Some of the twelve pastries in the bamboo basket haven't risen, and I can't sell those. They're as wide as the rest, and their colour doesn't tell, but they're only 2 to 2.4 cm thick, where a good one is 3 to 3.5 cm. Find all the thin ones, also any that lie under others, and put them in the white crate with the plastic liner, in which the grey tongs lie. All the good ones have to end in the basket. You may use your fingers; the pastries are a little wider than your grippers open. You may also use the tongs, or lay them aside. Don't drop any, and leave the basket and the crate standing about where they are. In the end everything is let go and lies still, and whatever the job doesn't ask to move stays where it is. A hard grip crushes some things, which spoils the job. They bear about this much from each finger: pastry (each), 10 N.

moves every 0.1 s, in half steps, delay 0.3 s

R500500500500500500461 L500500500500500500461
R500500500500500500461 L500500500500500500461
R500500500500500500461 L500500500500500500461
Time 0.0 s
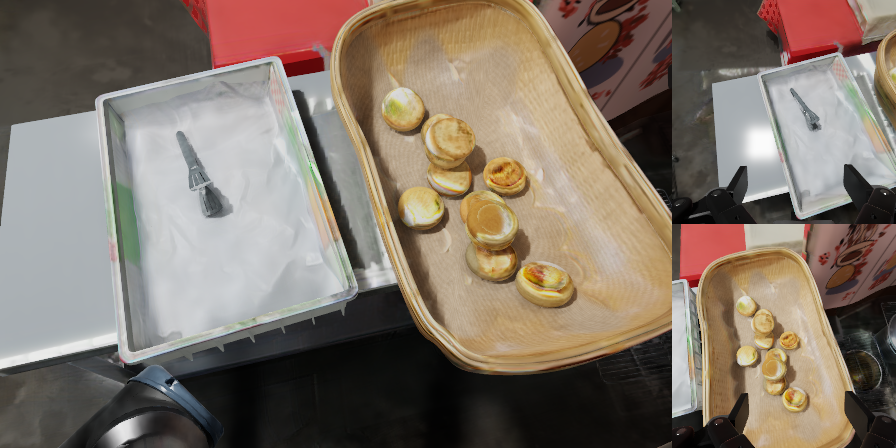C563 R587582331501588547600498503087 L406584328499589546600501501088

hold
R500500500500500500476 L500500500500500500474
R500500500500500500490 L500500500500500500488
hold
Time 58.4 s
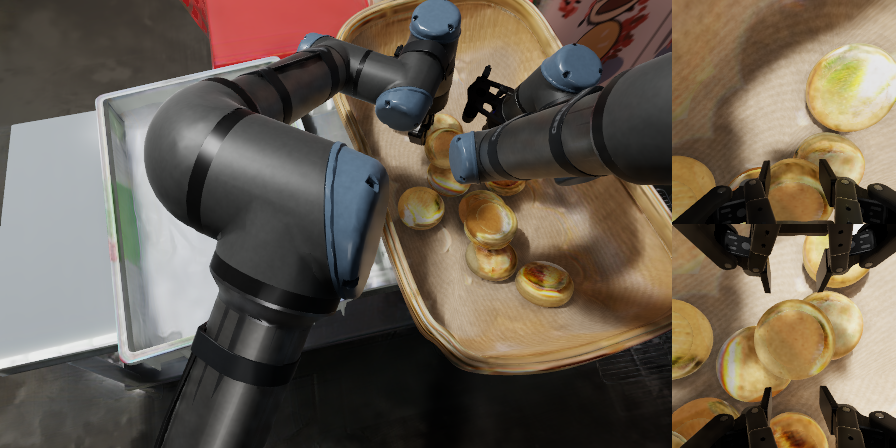C563 R572704397482596523540486591048 L546704408511599511541486590049

R502518504 L502518504
R501516503 L501516503
R501516503 L499516502
R499514502 L498518499
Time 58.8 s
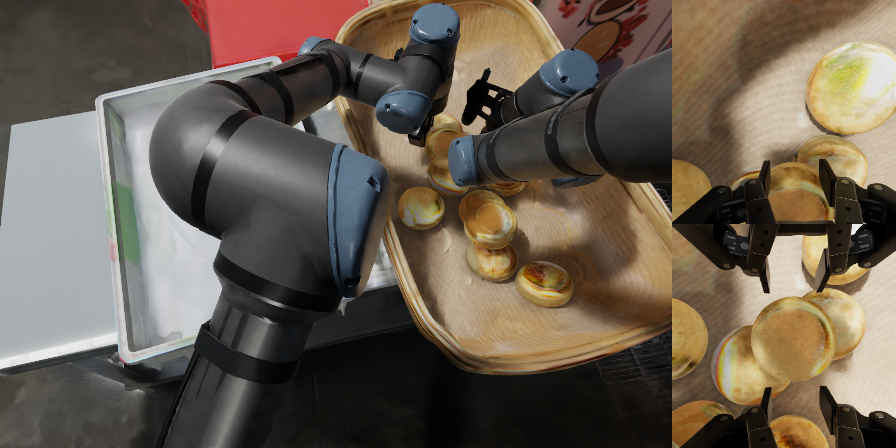C563 R572706398482595524540485590048 L546706409511599511541485590049

R499514502 L497518501
R499514502 L498516499
R499512502 L497516501
R499512502 L499514502
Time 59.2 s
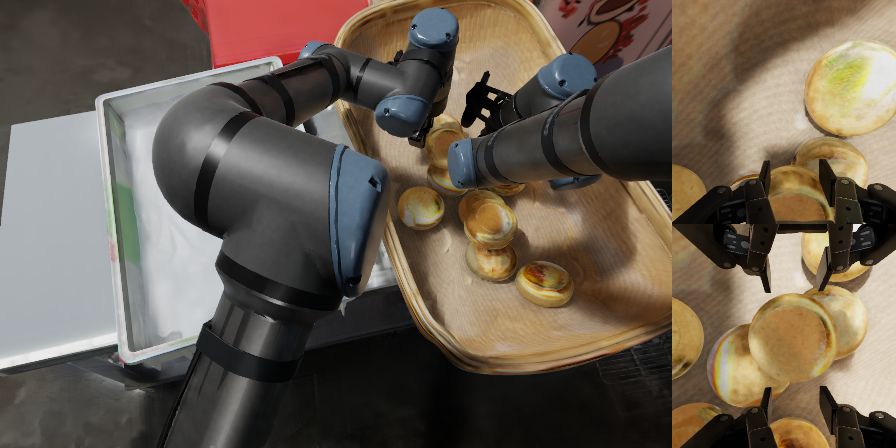C563 R572708398482595524540485590048 L547708409512599512541484590049

R499510502 L499512502
R499510502 L499510502
R499510502 L499508502
R499508502 L499508502
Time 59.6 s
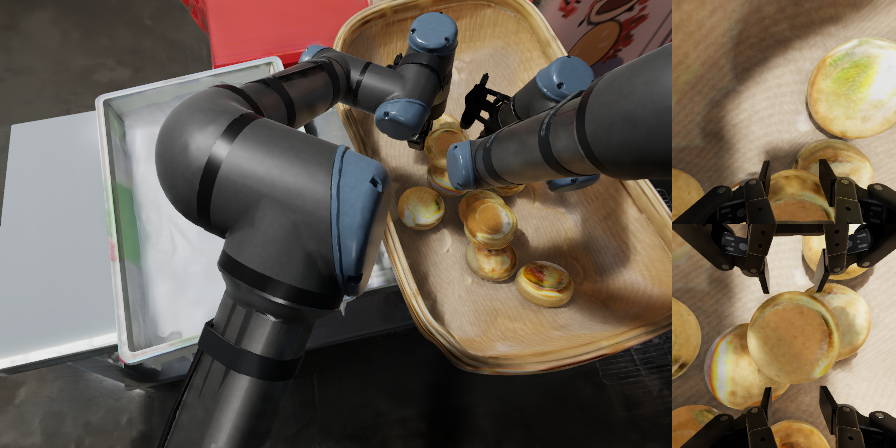C563 R572710399482595524540485590048 L547710409511599512541485590049

R499508502 L499508502
R499508502 L498508503
R499508502 L498508503
R499508502 L498508503
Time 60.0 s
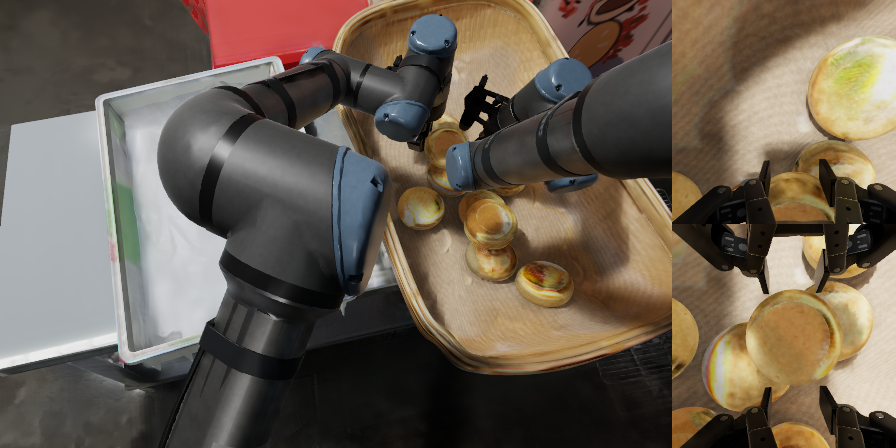C563 R572711399482595524540485590048 L547711409511599512541485590049

R499508502 L498508503
R500508500 L499508502
R500508500 L499508502
R500506500 L499506502
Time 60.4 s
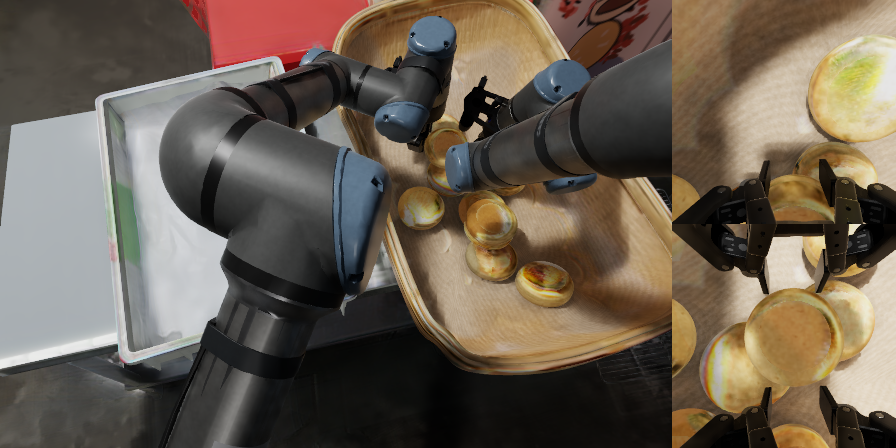C563 R572712399482595524540485590048 L547712410511599512541485590049

L499504502
hold
hold
hold
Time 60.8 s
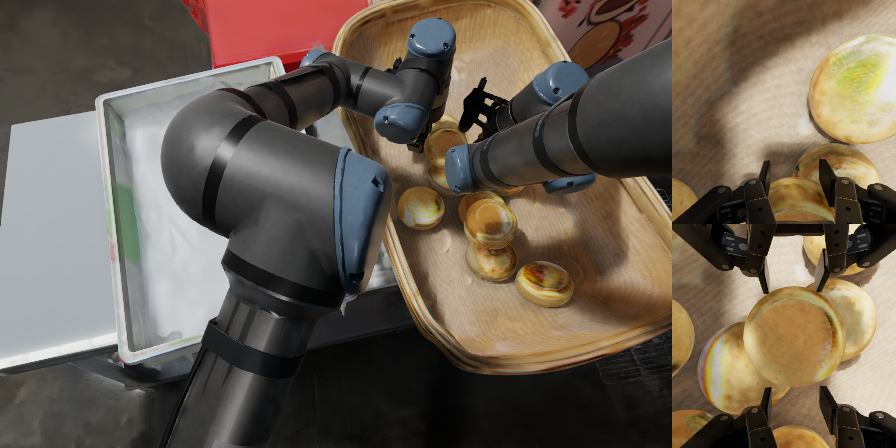C563 R572713399482595524541485590048 L547713410511599512541485590049

hold
R497500501 L500500500
R496498502 L504500498
R495498501 L505500496
R494498503 L506500497
R492500502 L508500495
R492500502 L510500494
R492500502 L510500494
R492500502 L510500494
R495500501 L508500495
R496500500 L506500497
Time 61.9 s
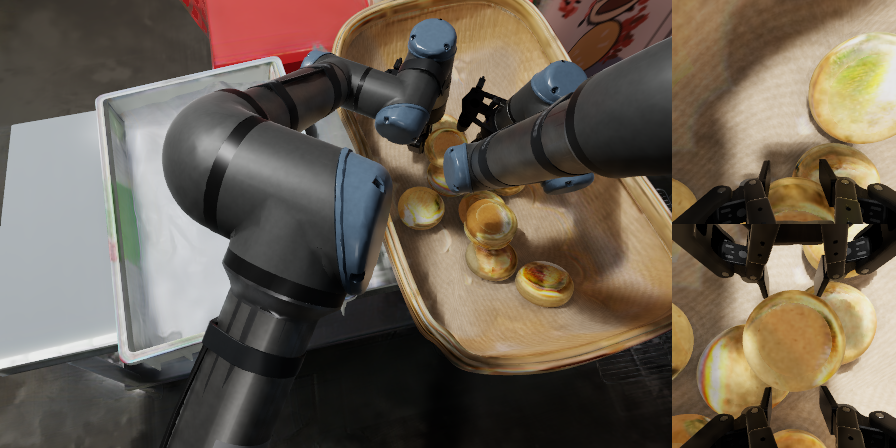C563 R572713400482595524541485590048 L547713410511599512541485590049

L505500496
hold
hold
hold
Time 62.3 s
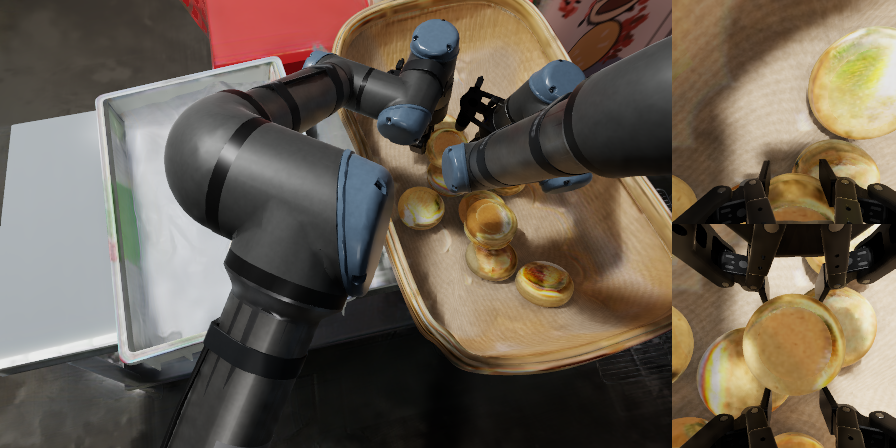C563 R571713400482595524541485590048 L548713409511599512541484590049

hold
R497500501
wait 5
L503500499
R498500503
hold
hold
hold
hold
R499494502 L503496499
R497492501 L503492499
R498480499 L502480497
R498468499 L502468497
R499456497 L503458495
R499450497 L503450495
R499448497 L503448495
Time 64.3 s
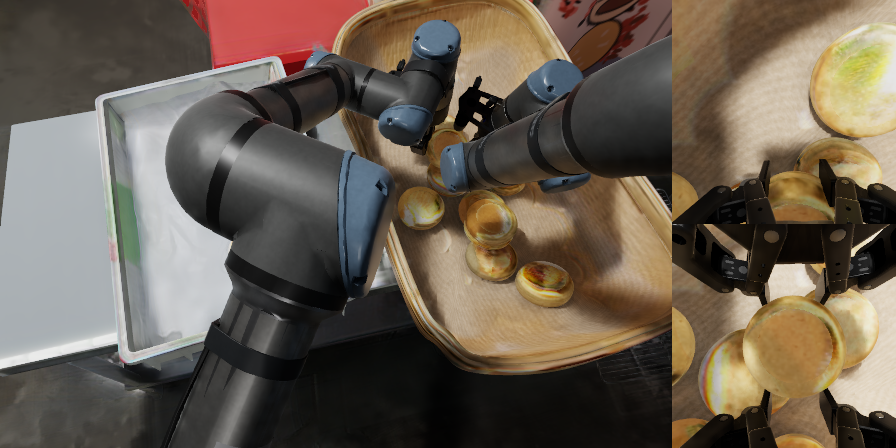C563 R570712400482595524541485590048 L548712409511599512541485590049

R499446497 L503446495
R499448497 L503448495
R499460497 L502460497
R498472499 L502472497
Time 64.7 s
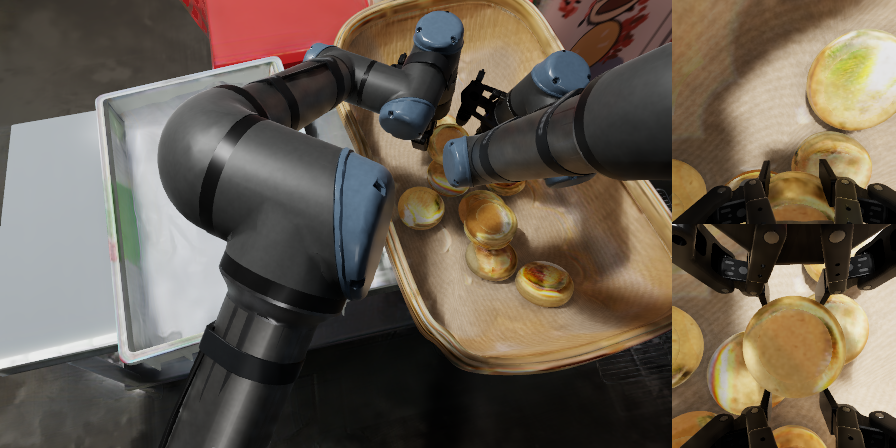C563 R570707399482595524541485590048 L548707408511599512541485590049

R497482501 L501482498
R499490502 L503488499
R499494502 L502492501
R499494502 L502494501
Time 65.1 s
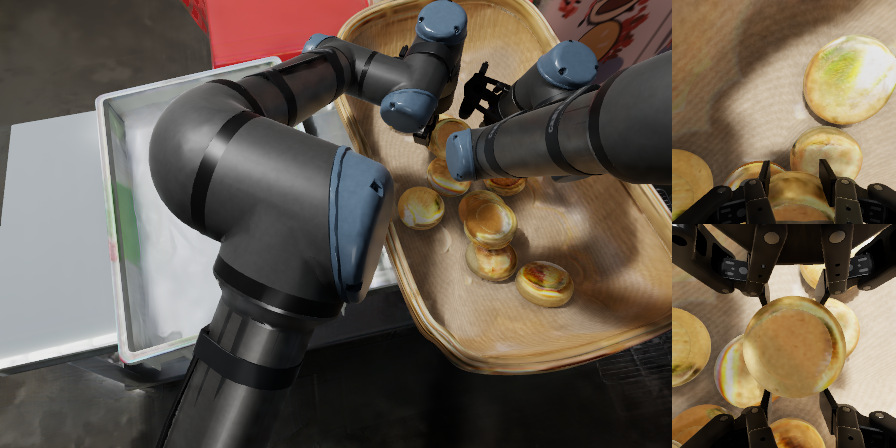C563 R570703399482595524541485590048 L548703408511599512541485590049

R499496502 L502494501
R499496502 L502494501
R499496502 L502494501
R499496502 L502494501
R499496502 L502494501
R499496502 L502494501
R498496503 L502494501
R498496503 L502494501
R499498513500502500500 L504496514500502500500
R498500522500506500500 L505498524499506502500
R499502532499508502500 L506500536499508502500
R499506537499510502500 L505506543499510502500
R499506541499510502500 L505508547499512502500
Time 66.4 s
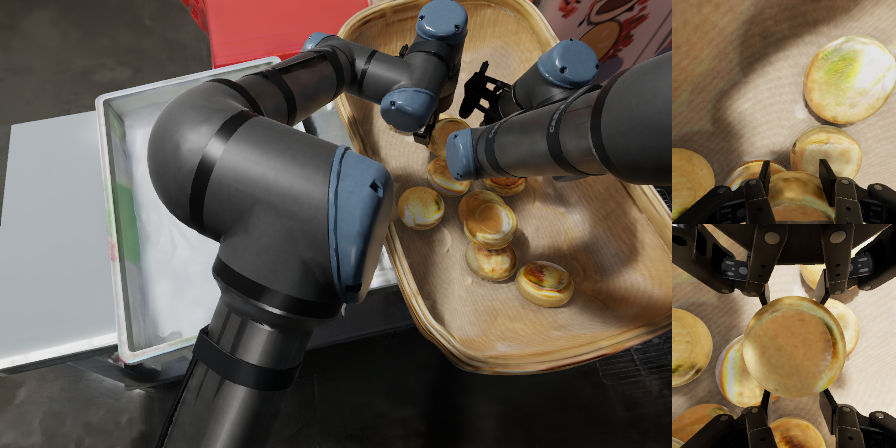C563 R570702398482595524541485590048 L548702408511599511541485590049

R499506541498510503500 L505508547497512501500
R499506537499510502500 L505508543497510501500
R500506535499510502500 L504508540497510501500
R499508532501510503500 L505508535499508502500
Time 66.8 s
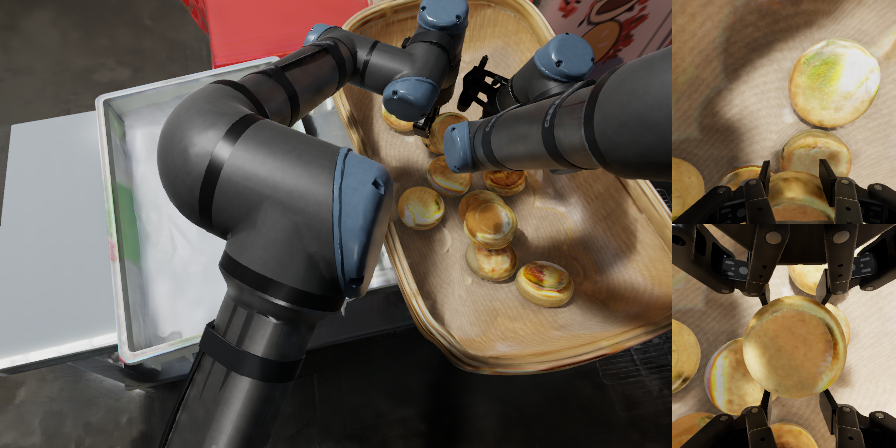C563 R570703402483596524544486589048 L549703413511599510544486589049

R501508531501508503500 L506508534499508502500
R499508530501508503500 L505508531499508502500
R498506527499506502500 L503508530499508502500
R499506525499506502500 L503506527499506502500
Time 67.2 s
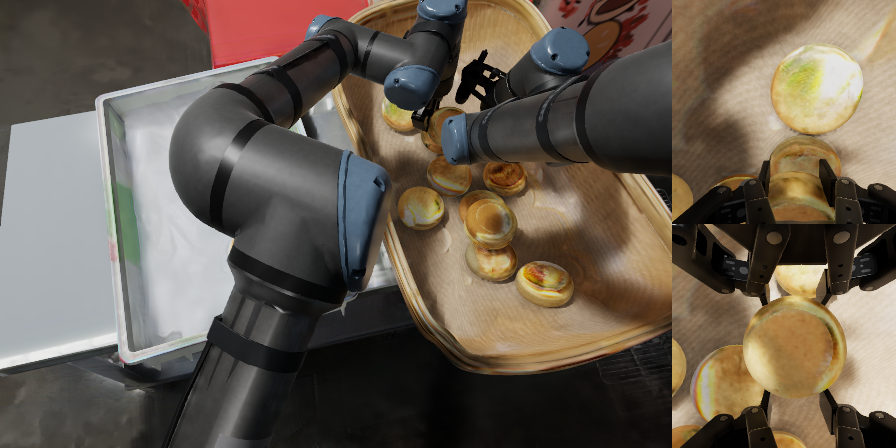C563 R570704406483596524548487587048 L549704417510599509548487587049

R498504522499506502500 L504506525499506502500
R499504521 L503506523
R500502516 L503504518
R499506513 L502506513
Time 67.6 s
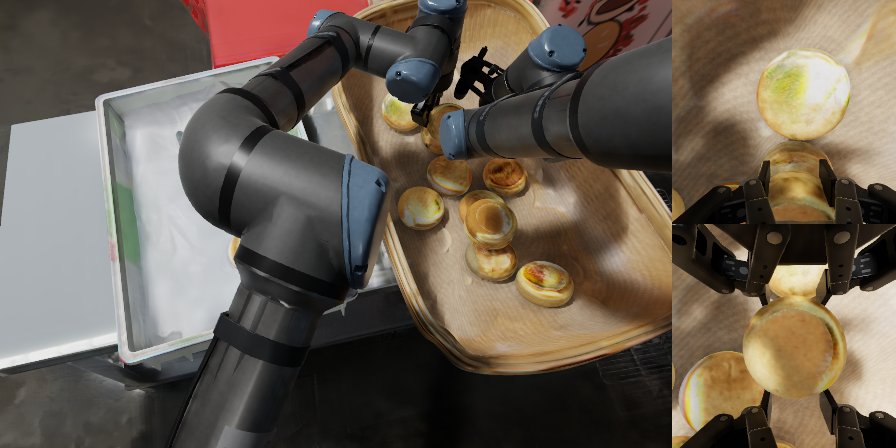C563 R570705409483596524551488585048 L550705421510599508551488585049

R498508511 L502508508
R499510509 L501510505
R499510506 L501512505
R499508506 L501510505
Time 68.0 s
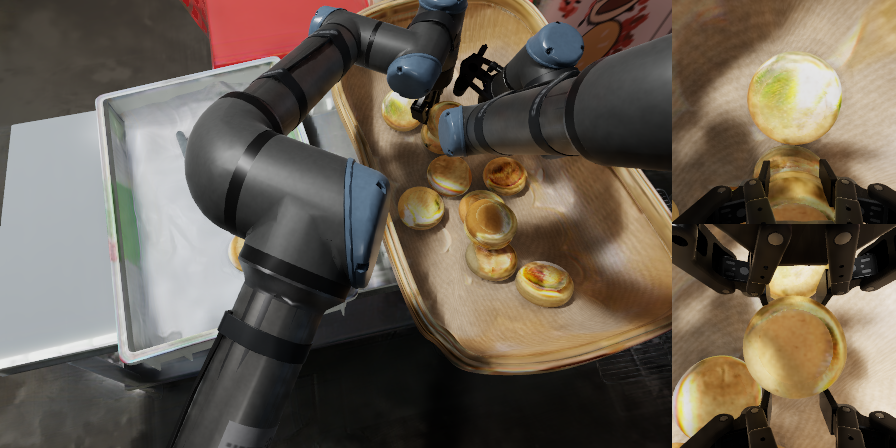C563 R570706411483596524552488585048 L550705423509599508552488585049

R499508506 L501510505
R499508506 L502508504
R499506506 L501508503
R499506506 L501508503
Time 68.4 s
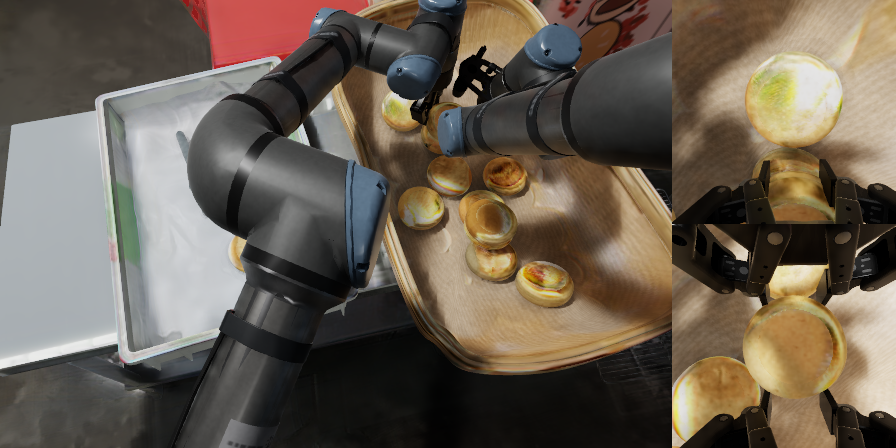C563 R571707411483596524552488585048 L550707423509599508552489585049

R499506506 L502508504
R499506506 L502508504
R499506506 L501508505
R499506506 L501508505
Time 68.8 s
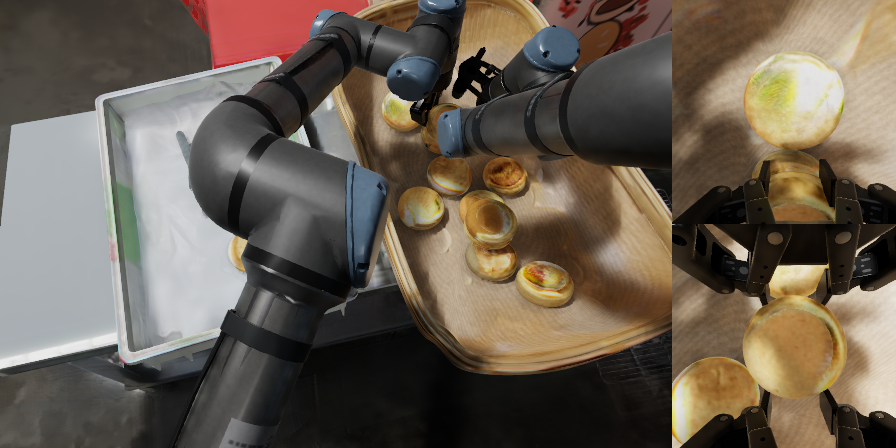C563 R570708412483596524552488584048 L550708424509599508552489585049

R499506506 L501508505
R499506506 L502508504
R499506506 L502506504
R499504506 L501504503
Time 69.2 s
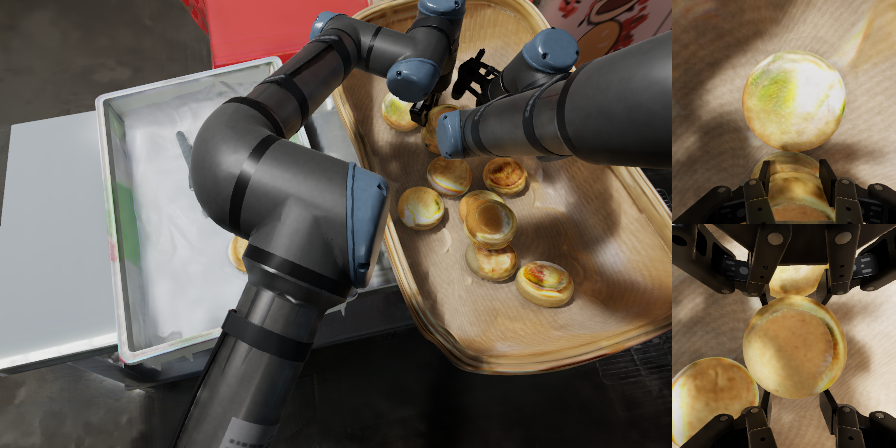C563 R571709412483596524552488584048 L550709424509599508552489585049

R500502504 L501502503
R500500504
R498498503
R498498503
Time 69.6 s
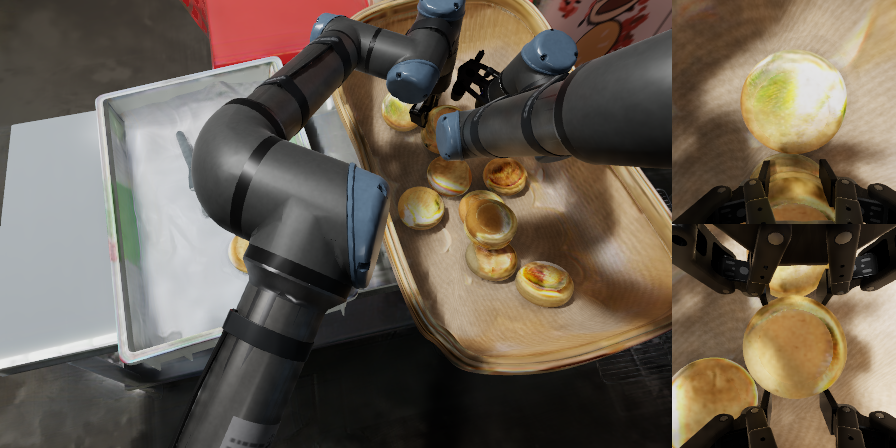C563 R571710412483596524552488584048 L550710424509599508552489585049

R498498503
R498498503
R498498503
R498498503
R498498503
R498498503
R498498503
R498498503
R498498503
R504498500 L494500506
R512500495 L489500510
R513498494 L487498511
R516496493 L485496510
R514484492 L486484508
R510470494 L488472505
R509460493 L492460502
R507454492 L493450500
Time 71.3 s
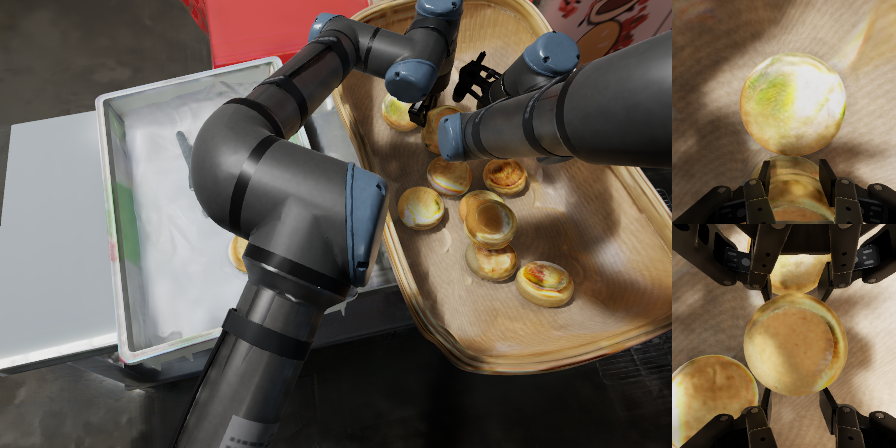C563 R571710412483596524552488585048 L549710425510599507552489584049

R506456494 L496450500
R513460489 L501456494
R521464484 L510460487498498499500
R527468481498498499500 L518466481
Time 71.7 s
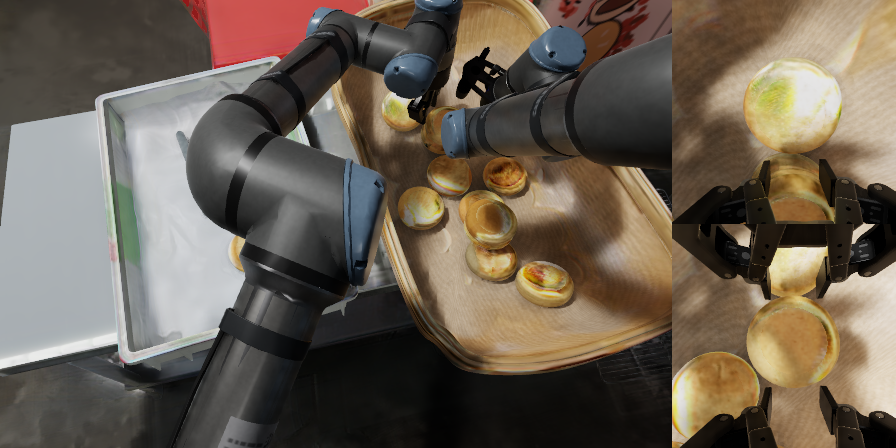C563 R572706411483596524552488585048 L549706424510599507552489584049

R532470477 L523468477499496497500
R531474479498496499500 L523472477
R534480478498494496500 L524476475498492496500
R537484478496490495500 L525482473498490496500
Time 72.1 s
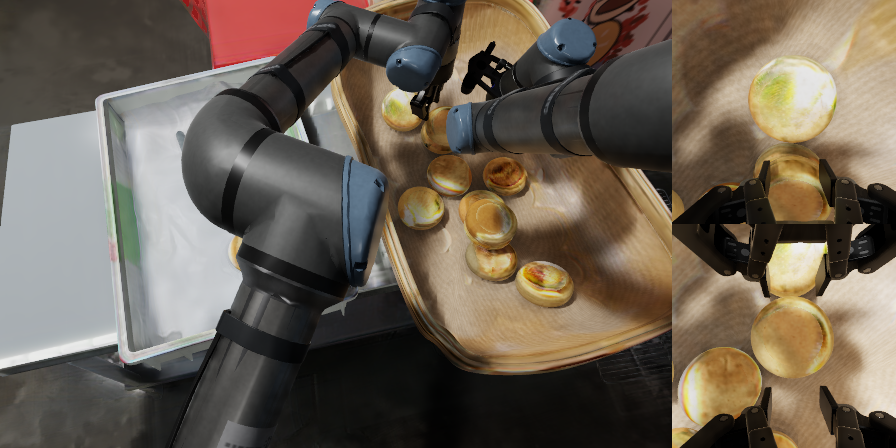C563 R573702409483596524552488585048 L550702423510599507552489585049

R539488477495488492500 L527486470496488495500
R539490477495486492500 L528490468495486492500
R541492478495486492500 L531490467495484492500
R539494477495486492500 L530490469495484492500
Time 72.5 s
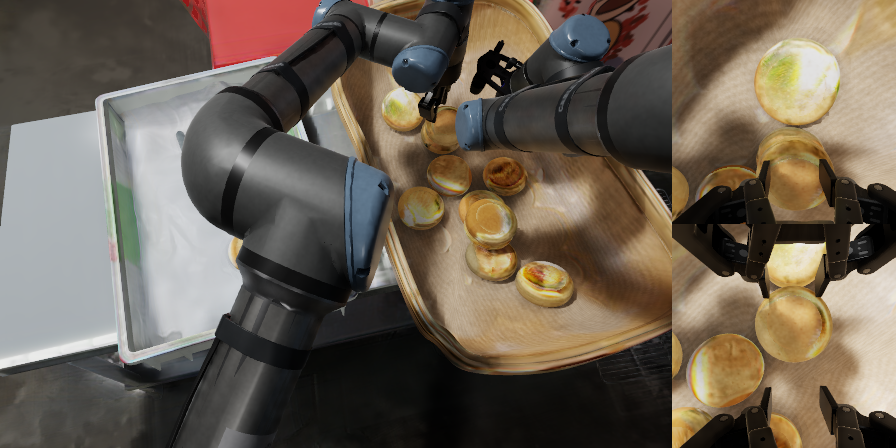C563 R576700407483596522550489586048 L553700420511599506550489586049

R541496478493484491500 L529492466495482492500
R541496478493482491500 L529494466493482491500
R541498478492482490500 L528496465493482491500
R542498481492480490500 L528498465493480491500
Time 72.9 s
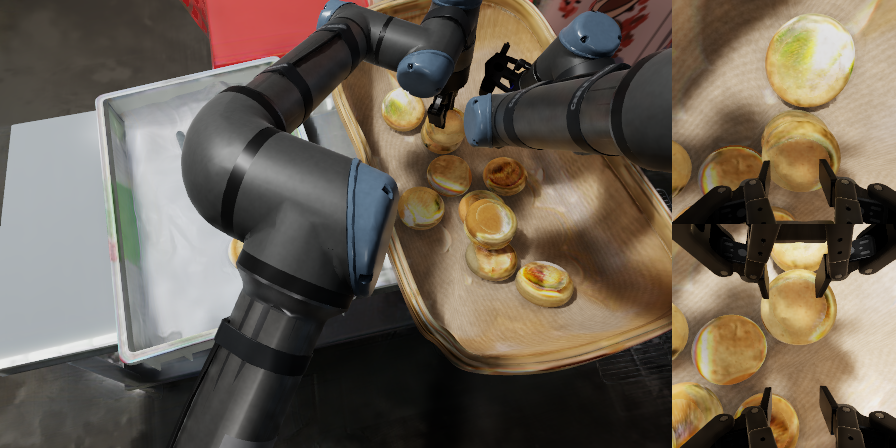C563 R581699404485597519545489589048 L556699415513599504545490589049

R541498482492480490500 L528498465493480491500
R541500482492480490500 L529500466493480491500
R541500482493480491500 L529502466494480490500
R541502482494482490500 L529504466494480490500
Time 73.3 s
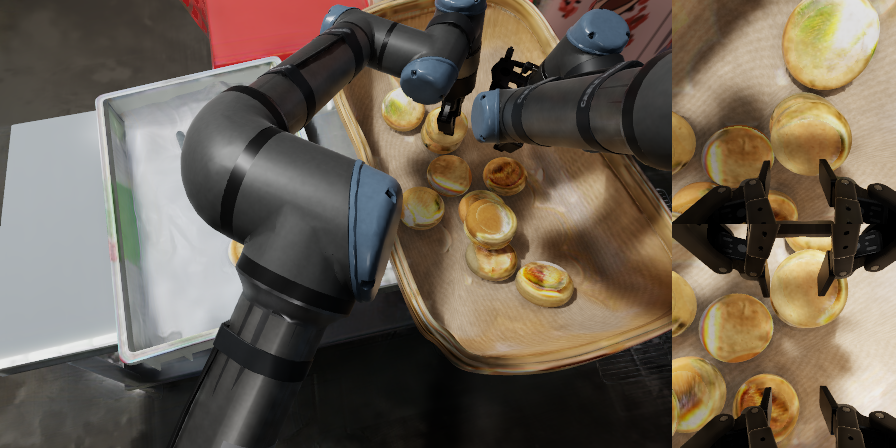C563 R585699401487598514536491593048 L561699410517599502537491593049

R541504482494482490500 L529504466494480490500
R541504482494482490500 L528506465493480491500
R534502485495484492500 L524504472495484492500
R532506484495486492500 L522506474495486492500
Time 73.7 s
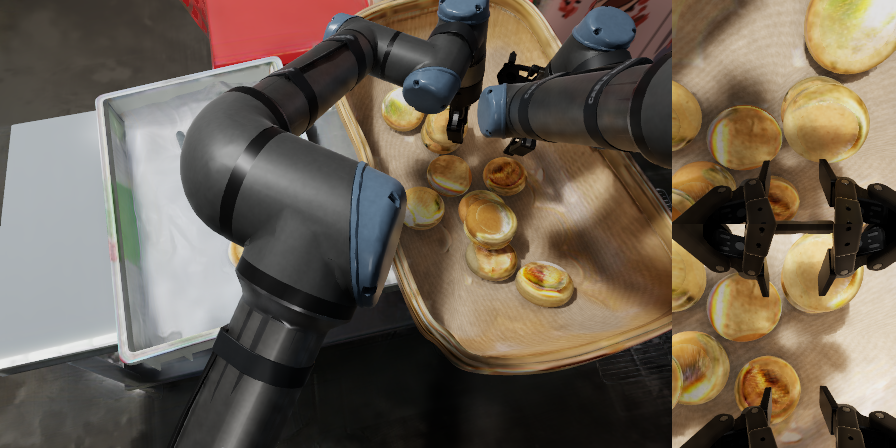C563 R590700398490599510528493596048 L564700406521598501529493595049

R532510484495488492500 L521510476497486494500
R534514483495488492500 L524512475496488495500
R534516483496488495500 L524514475496488495500
R533518480496490495500 L524514475496488495500
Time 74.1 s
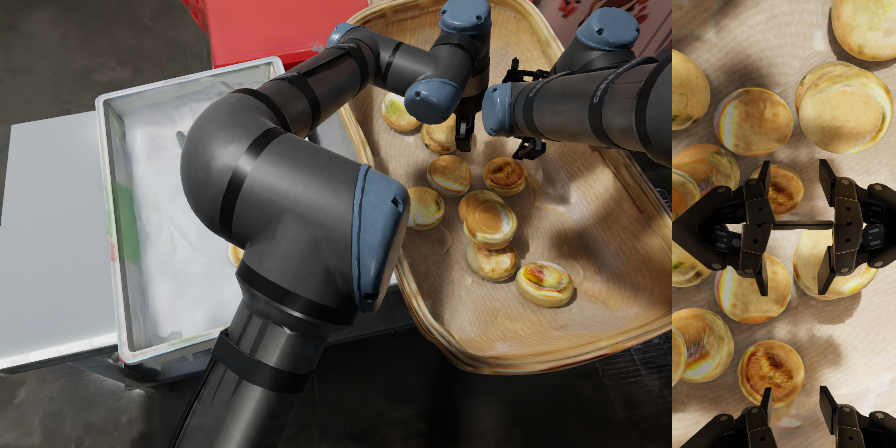C563 R594701396493599507521495598048 L568702401524597500522495597049

R533520480496490495500 L521516476496488495500
R530520481496492495500 L519516479496490495500
R528518484496492495500 L518514481498490496500
R522514487498494496500 L513512487499494497500
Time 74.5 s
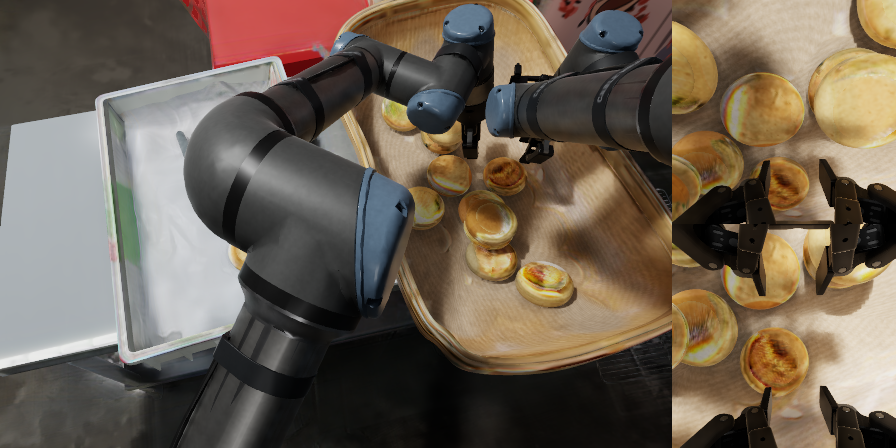C563 R597702395495600505516496599048 L571703398526596499517496598049

R519514488498496496500 L511514490
R516516489 L508514491
R515518490 L507516492498498499500
R515518490 L507518492
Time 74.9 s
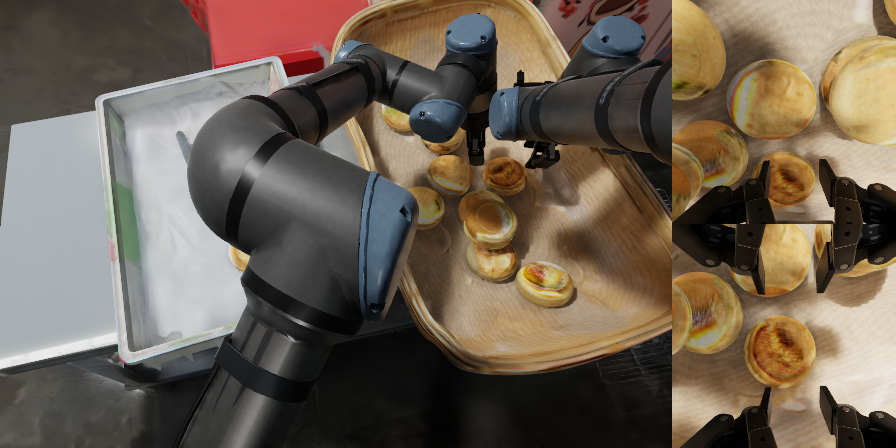C563 R600704393496600504513497599048 L573705395528596499513497599049

R514518492 L506518494
R514516492498498499500 L505516496
R511514493 L504514498
R511514493 L504512498500498500500
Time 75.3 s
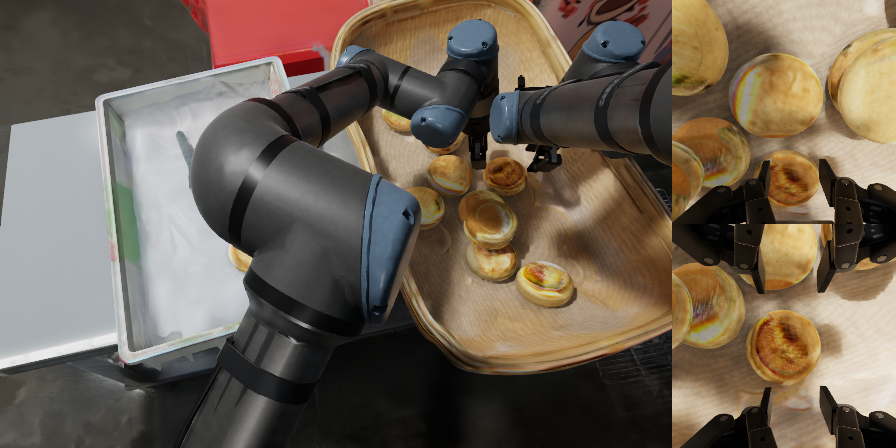C563 R601706392497600503512497599048 L575707394529596499513498599049

R510512494 L504512498
R510512494 L503510499
R510510494 L503510499
R509510496 L501510498
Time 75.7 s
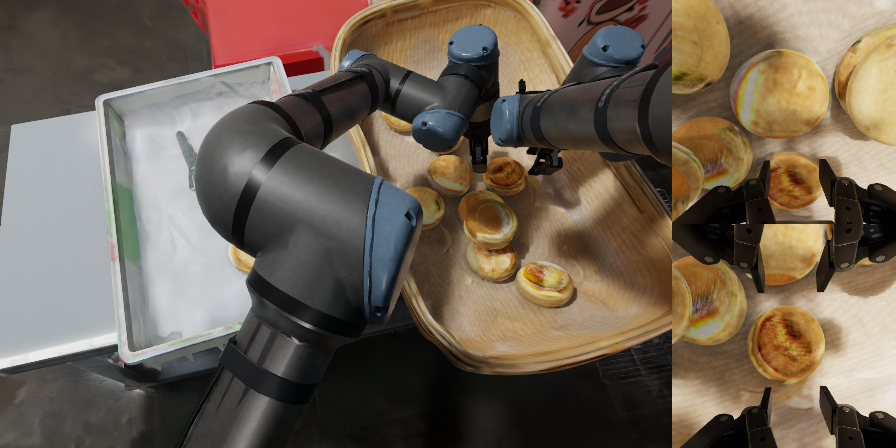C563 R602707391497600503511498599048 L575708393529596498512498599049

R508508495 L501510498
R508508495 L501510498
R508508495 L501510498
R509508496 L500510500
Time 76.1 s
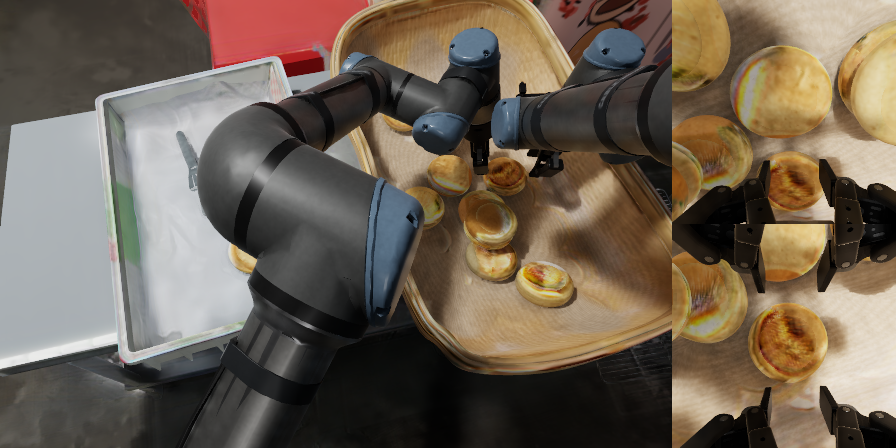C563 R603708390497600503511498599048 L576709393529596498512498599049

R509508496 L500510500
R509510496 L500508500500498500500
R509510496 L500508500
R508510495 L501508498
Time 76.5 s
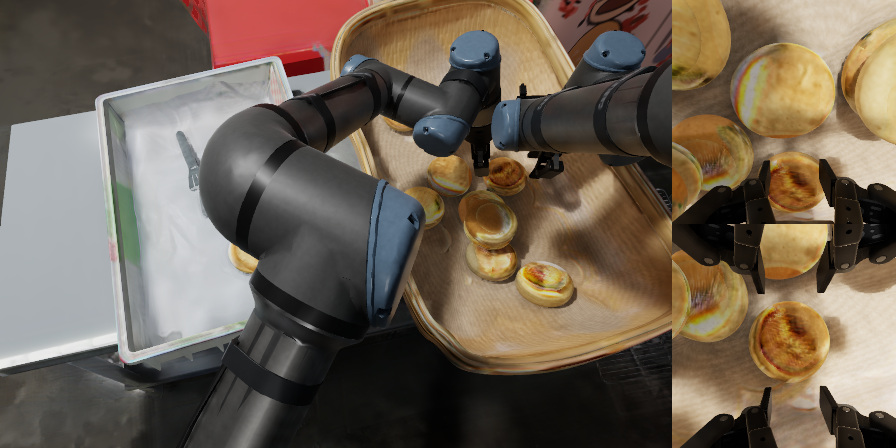C563 R603709390497600503511498599048 L576710392529596498512498599049

R508508495 L500508500
R508506495 L500508500
R506504497 L499506502
R505502499 L499504502
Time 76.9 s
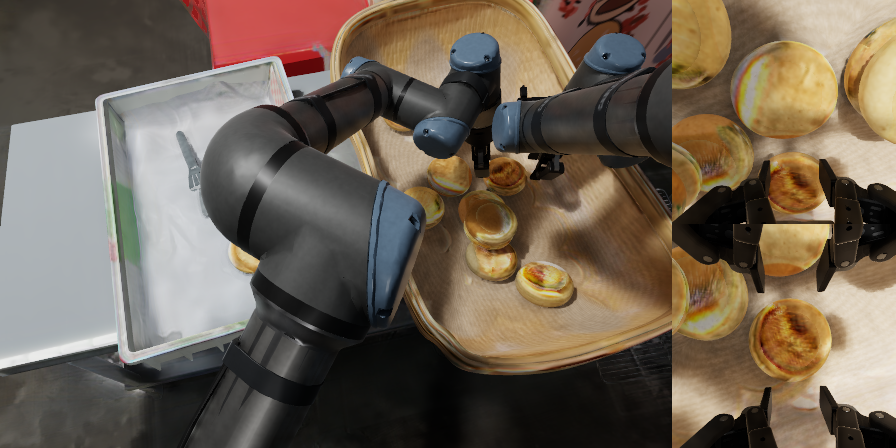C563 R604710390497600503511498599048 L577711392529596498511498599049

R505502499 L498502503
L498502503
L498502503
hold
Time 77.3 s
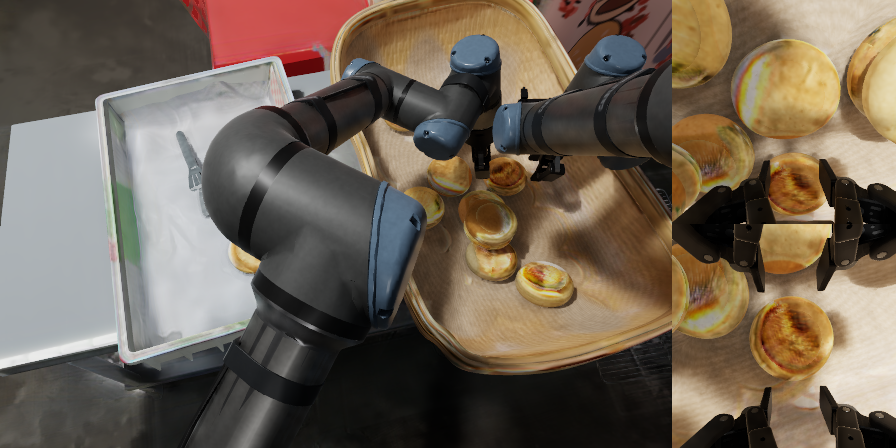C563 R604710389497600502511498599048 L577711391529596498511498599049

hold
hold
hold
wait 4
R500506500 L501506498
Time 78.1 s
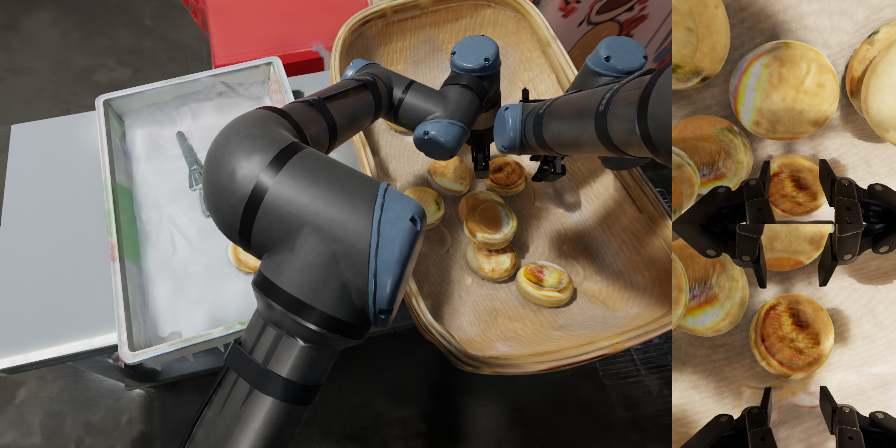C563 R605711389498600502511498599048 L577712392529596498511498599049

R500514500500498500500 L501514498
R500520500 L501520498500498500500
R500522500 L501524498
R502524501 L501524498
R502518501 L501520498
R502518501 L501518498
R502516501 L501516498
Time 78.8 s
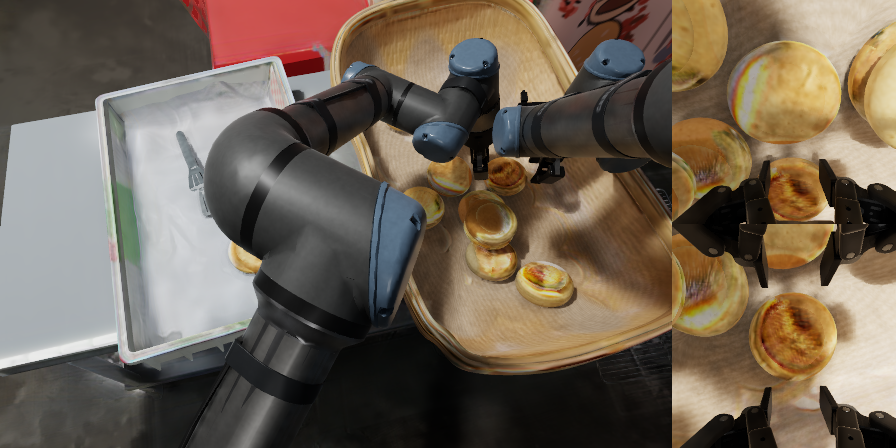C563 R605713389498600502511498599048 L577713392529596499510498599049

R502514501 L503516499
R502514501 L503514499
R502512501 L503514499
R502512501 L503514499
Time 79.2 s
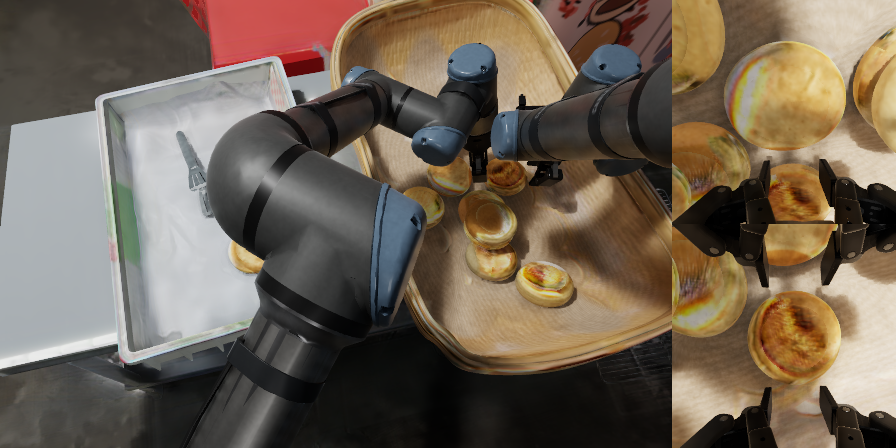C563 R605715389498600502510498599048 L577716392529596499510498599049

R502512501 L504512498
R502510501 L504512498
R502510501 L504510498
R503508502 L504510498
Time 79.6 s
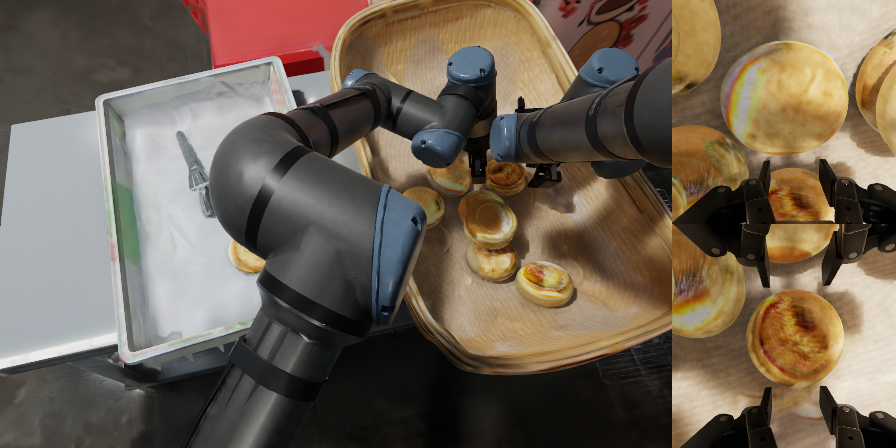C563 R605716389498600502510498599048 L577717392529596499510498599049

R503508502 L504510498
R503508502 L502510497
R502508501 L501508498
R502508501 L501508498
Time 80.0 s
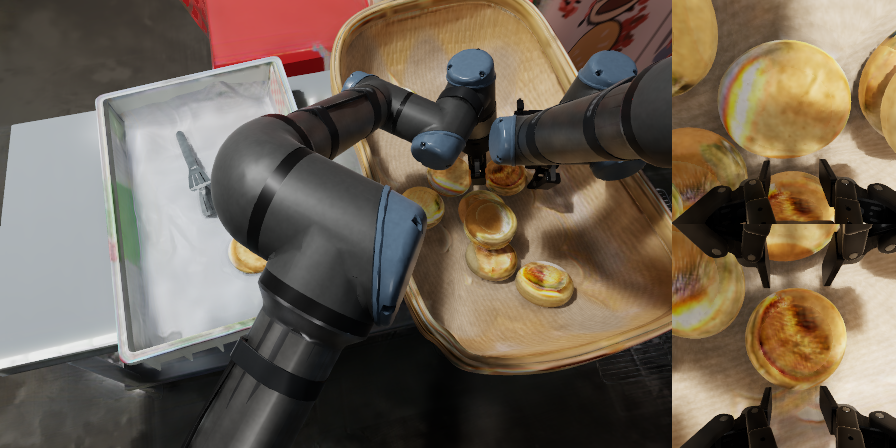C563 R605718389498600502510498599048 L577719392529596499510498599049

R502508501 L501508498
R502508501 L503510499
R502508501 L503510499
R502506501 L503508499
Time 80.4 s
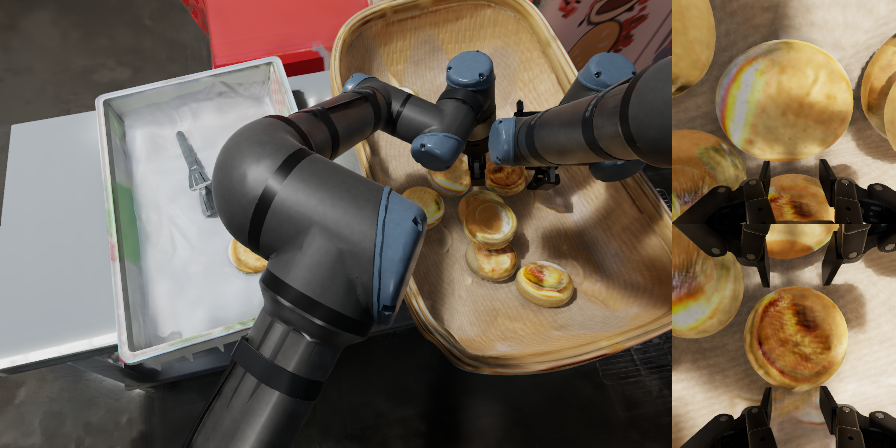C563 R605719389498600502510498599048 L577720392529596499510498599049

R501504503 L504506498
L502504497
L502502497
hold
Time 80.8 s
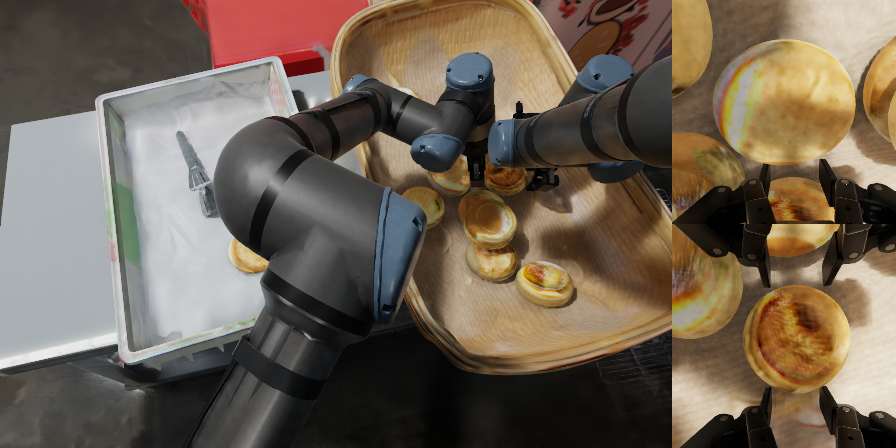C563 R605719389498600502510498599048 L577721392529596499510498599049

hold
hold
hold
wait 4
L502500501
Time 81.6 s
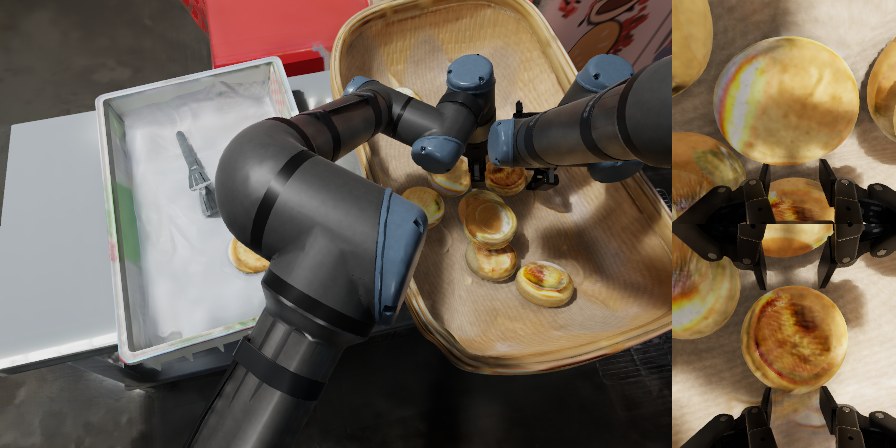C563 R605720389498600503510498599048 L577721392529596499510498599049

R498502499 L504500500
R497502498 L506498501
R494502499 L507498500
R494504499 L509498501
R491504499 L509498501
R492504498 L509500501
R492504498 L506500501
R495502497 L503500502
R495502497
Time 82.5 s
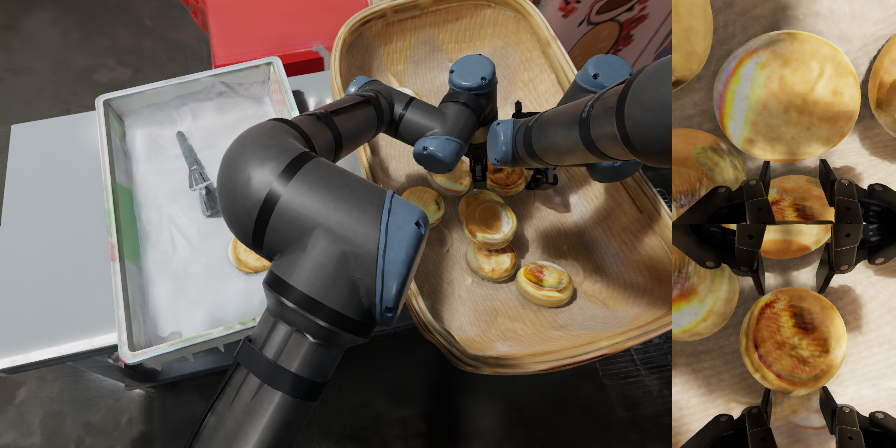C563 R604720390498600503510497599048 L578721392529596499510498599049

R496502495
R498502496
R498502496
R498502496
R498502496
R498502496
R498502496
R498502496
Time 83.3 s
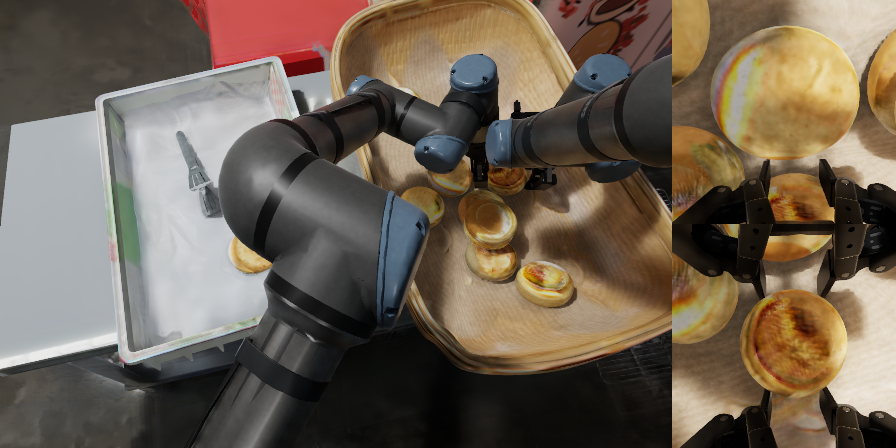C563 R604720390498600503510497599048 L579721392529596499510498599049

R498502496
R498502496
R498502496 L501500498
R495502497
R495502497
R495502497
R496502495
R496502495
R496502495
R496502495
R496502495
R497502498
R498502496
R497502498
R497502498
R498502496
R498502496
R496498495 L501494498
R495494497 L501490498
R495482497 L501478498
R495470497 L500468500
R494460499 L500456500
R495450501 L499450502
R495448501 L499448502
R495446501 L499446502
R495448501 L497448501
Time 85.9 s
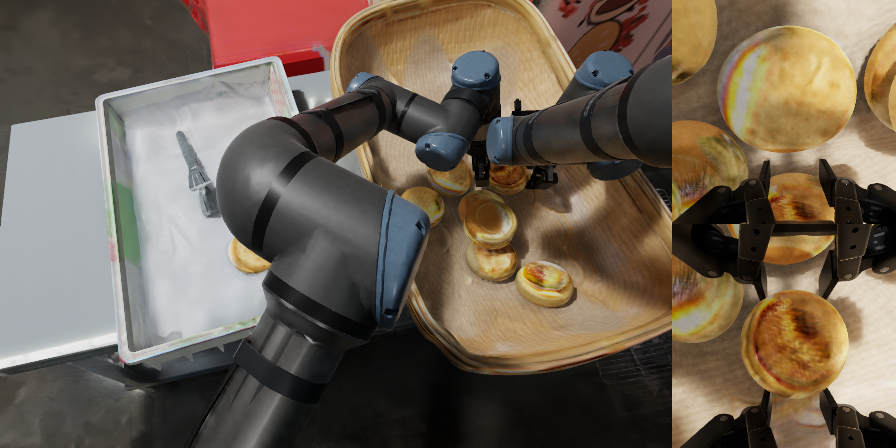C563 R604718389498600502510498599048 L579719391529596499510498599049

R495460501 L497460501
R495472501 L499472502
R495482501 L499482502
R495488501 L499488502
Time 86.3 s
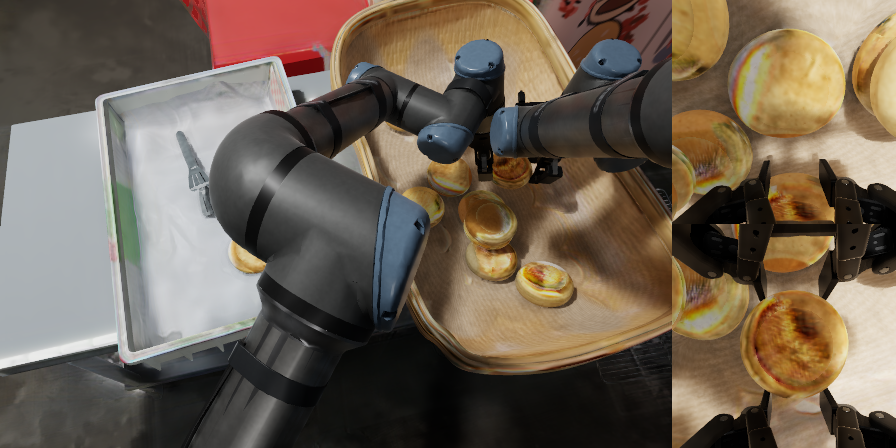C563 R604712389498600502510498599048 L579713391529596499510498599049

R495492501 L499492502
R495492501 L499494502
R496494502 L499494502
R496494502 L499494502
